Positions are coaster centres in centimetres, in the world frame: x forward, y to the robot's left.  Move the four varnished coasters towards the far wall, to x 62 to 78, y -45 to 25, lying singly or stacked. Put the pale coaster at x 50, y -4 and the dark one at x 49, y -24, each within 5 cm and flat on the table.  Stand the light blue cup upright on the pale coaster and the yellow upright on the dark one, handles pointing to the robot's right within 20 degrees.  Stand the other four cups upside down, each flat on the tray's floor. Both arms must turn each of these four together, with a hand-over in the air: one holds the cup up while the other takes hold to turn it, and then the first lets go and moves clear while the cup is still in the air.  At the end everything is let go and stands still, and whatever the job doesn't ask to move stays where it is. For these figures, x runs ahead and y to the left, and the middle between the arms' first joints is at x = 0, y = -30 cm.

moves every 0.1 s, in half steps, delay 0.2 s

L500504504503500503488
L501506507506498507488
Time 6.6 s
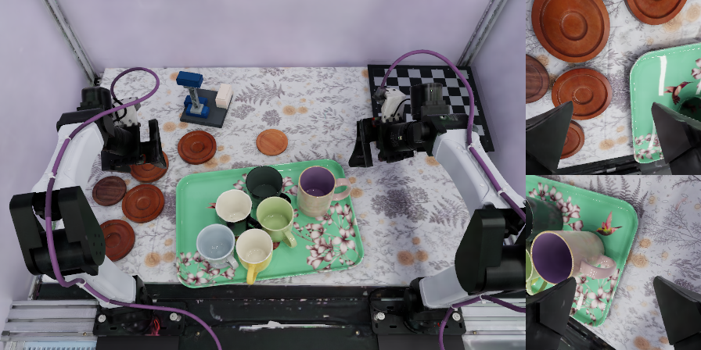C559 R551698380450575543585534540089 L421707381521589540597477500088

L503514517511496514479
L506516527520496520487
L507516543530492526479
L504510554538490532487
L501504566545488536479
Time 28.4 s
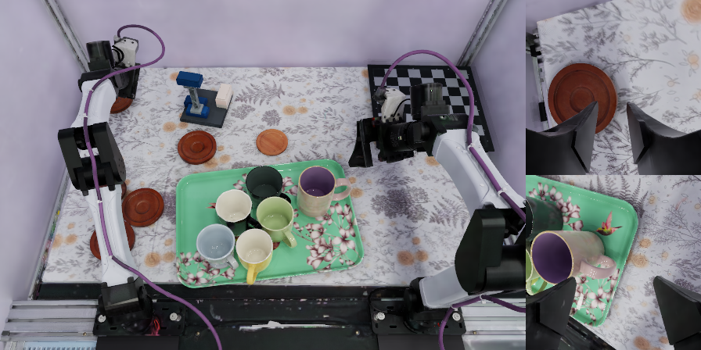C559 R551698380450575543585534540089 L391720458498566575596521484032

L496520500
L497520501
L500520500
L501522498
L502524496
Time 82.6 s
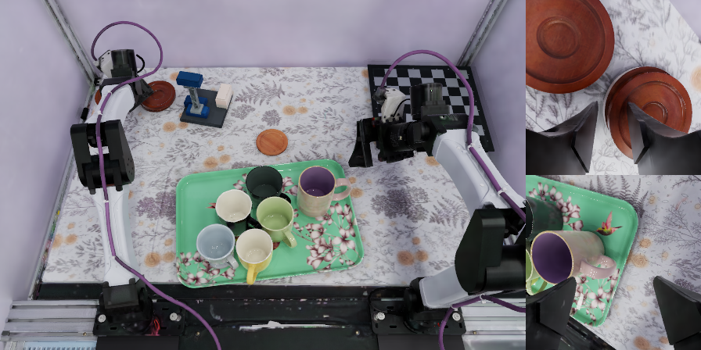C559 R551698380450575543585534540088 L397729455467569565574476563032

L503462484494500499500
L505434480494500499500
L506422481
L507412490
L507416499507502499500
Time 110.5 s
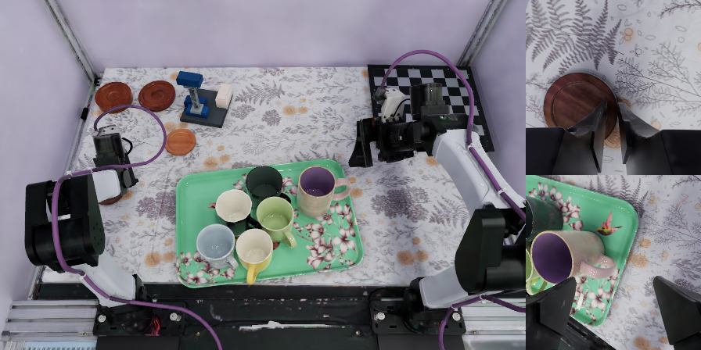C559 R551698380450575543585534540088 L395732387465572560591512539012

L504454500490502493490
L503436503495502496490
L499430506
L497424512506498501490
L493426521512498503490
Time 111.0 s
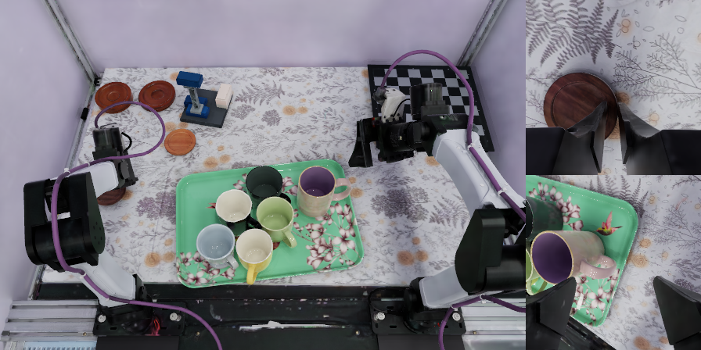C559 R551698380450575543585534540088 L397732385468578553592512537012

L489428530517498506490
L488432532519498506490
L487434534522498505490
L486434535522498505490
L487432538524498506490
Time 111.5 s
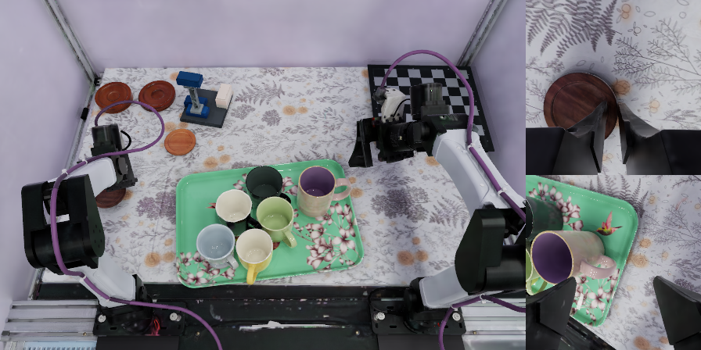C559 R551698380450575543585534540088 L398731382470582549593513536012

L486436535521498507490
L490454526515498505490
L494482513507498503490
L497504501
L498510499
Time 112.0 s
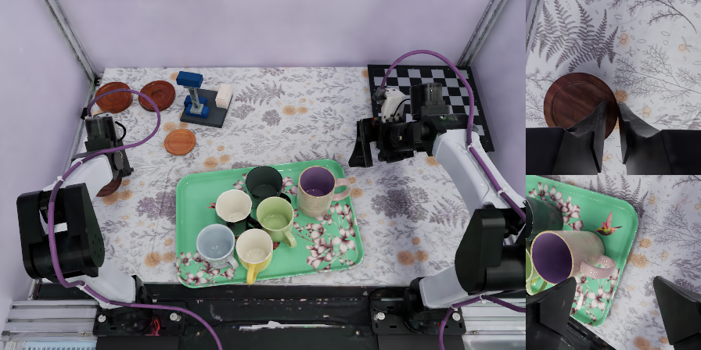C559 R551698380450575543585534540088 L396722387468576557592511537012

L498508499
L499508497
L499510497
L499510497
L500510496
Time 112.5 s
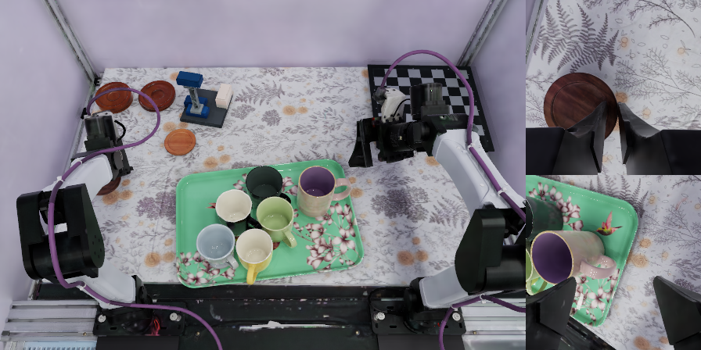C559 R551698380450575543585534540088 L396721387468575557592511537012

L502512495
L502512495
L502512495
L502510495
L502506495
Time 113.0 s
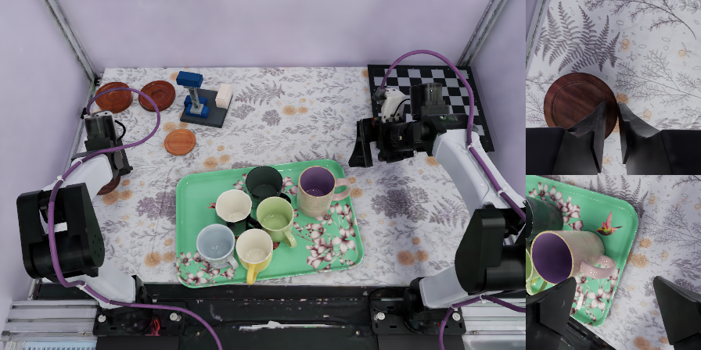C559 R551698380450575543585534540088 L396721388467575557592511538012

L502504495
hold
hold
hold
hold
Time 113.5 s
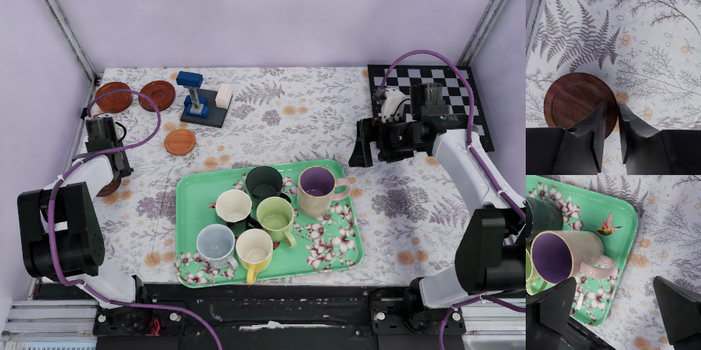C559 R551698380450575543585534540088 L396723387467576556592511538012

L514490504500504500490
L525484509500506500490
L550474516500514500490
L573466524500520500490
L571462527500520500490
L572456535504518500490
L573456537504518500490
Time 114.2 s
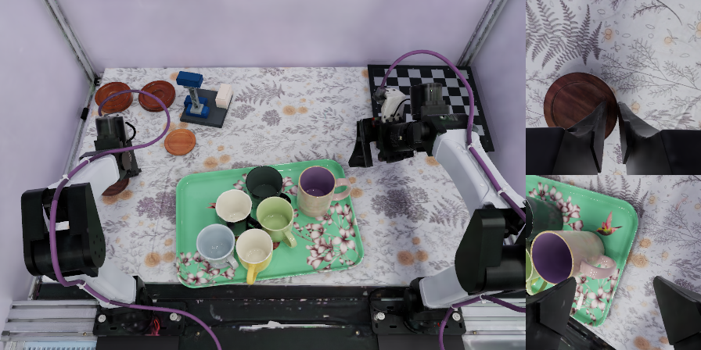C559 R551698380450575543585534540088 L403723388471577557594512531012

L585462536504520500490
L568470528502516501490
L567480528500516500490
L568488528498514499490
L582490532500518500490
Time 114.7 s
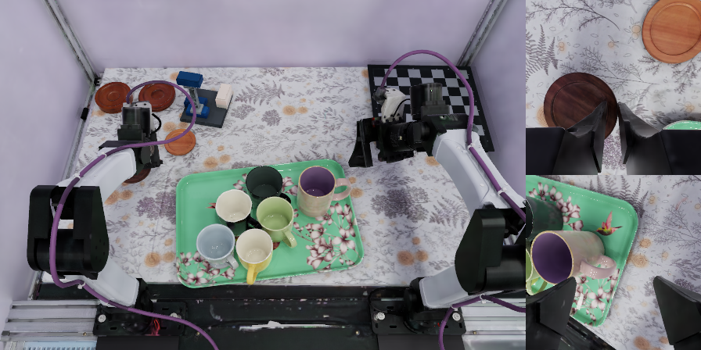C559 R551698380450575543585534540088 L418718393480576562598511519012

L572486530500516500490
L572484530502516501490
L572482535502516501490
L586484538502520501490
L574486531502518501490
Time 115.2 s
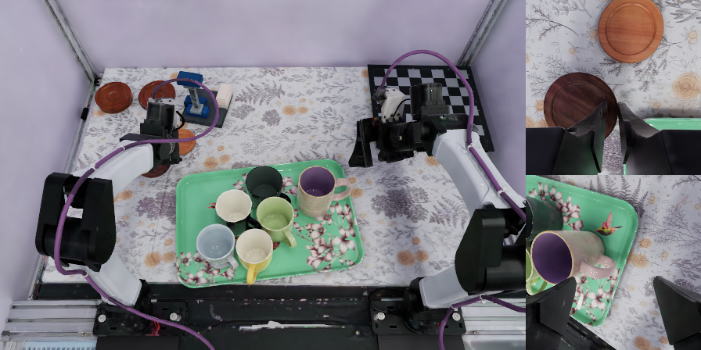C559 R551698380450575543585534540088 L431719397486576563599511508012

L573488528500518500490
L574486531500516500490
L588484537502520501490
L578486531503518499490
L576488525500518500490
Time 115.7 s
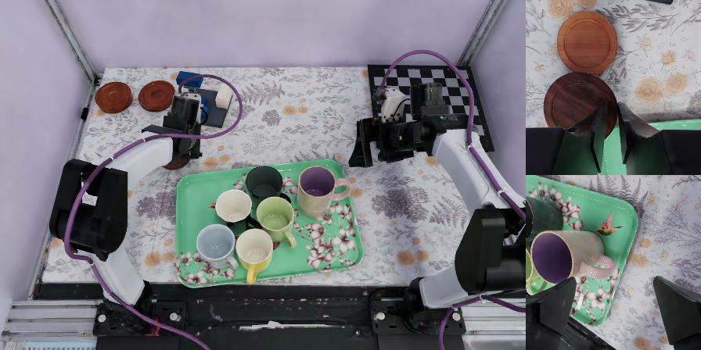C559 R551698380450575543585534540088 L445719402494576564599511497012

L575486527500518500490
L591484536503522499490
L580486527500520500490
L579490524500522500490
L581490525500522500490
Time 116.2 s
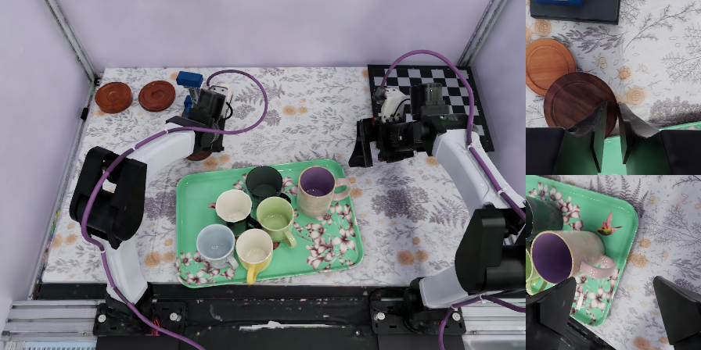C559 R551698380450575543585534540088 L460719407501576565598511486012

L594490531500526500490
L582490522500524500490
L583498520497526501490
L581504519497528501490
L593508528499530502490
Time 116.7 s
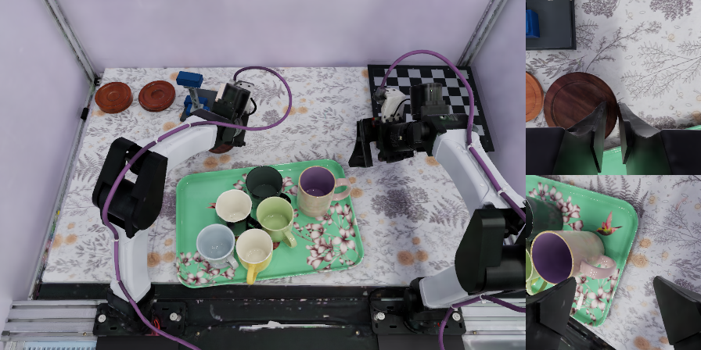C559 R551698380450575543585534540088 L474720412508575565597510476012

L575506518499526502490
L571520512497524501490
L567530512499524502490
L560524518500522500490
L553536513501520498490
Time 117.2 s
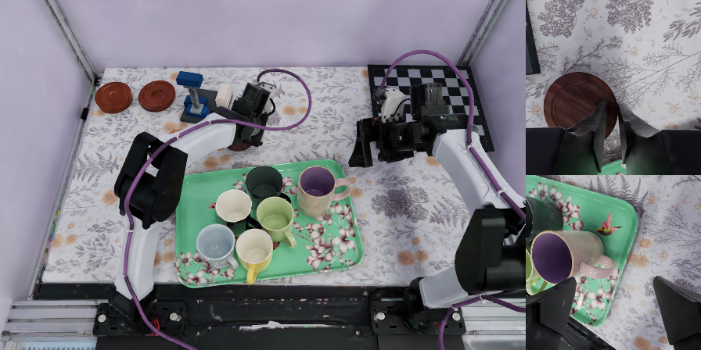C559 R551698380450575543585534540088 L486725416514576563593511466012

L547536512503516497490
L539522515506514496490
L532522512506512496490
L524518504501510498490
L521518498498510499490
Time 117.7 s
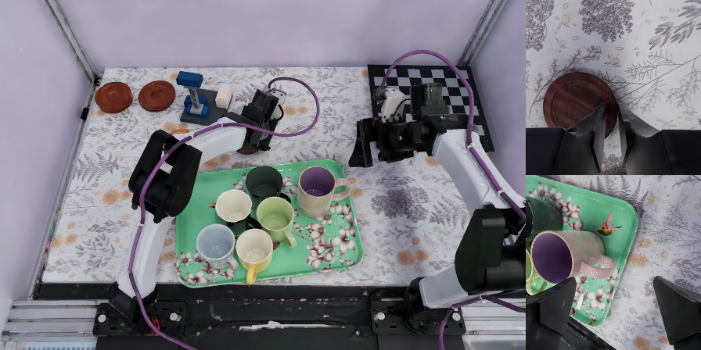C559 R551698380450575543585534540088 L491732418518576563591511461012

L517516492496510500521
L515516491496510500521
L515516491495510502520
L513514490497508503500
L512514492497508503500
